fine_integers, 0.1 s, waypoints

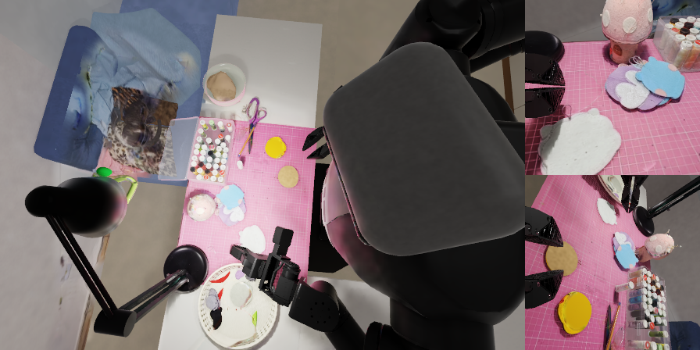R 97 -174 113, 65 51 -57, 38 -86 -33, 31. L 314 148 50, 64 -25 -73, -73 12 -68, 0. Camera 225 61 882, 2 -19 -98, -100 -8 0
9693,-17425,11331,-24086,-3040,-10942,3070,31383,14754,5015,-16431,20465,-9017,0

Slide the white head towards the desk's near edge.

9512,-17516,11076,-24226,-3789,-11113,3050,31346,14385,4633,-16392,20517,-9006,0
